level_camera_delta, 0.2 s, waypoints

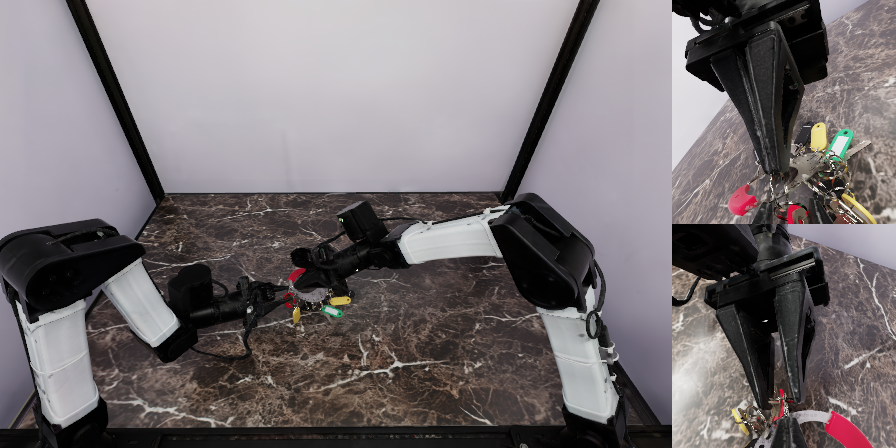R -75 563 457, -87 48 -13, -26 -21 94, 2. L -111 582 446, 90 17 40, 26 53 -81, 20. Camera 656, 0 65 76, 100 0 0

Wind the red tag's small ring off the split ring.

R500500500500500500498 L500497503501499499499
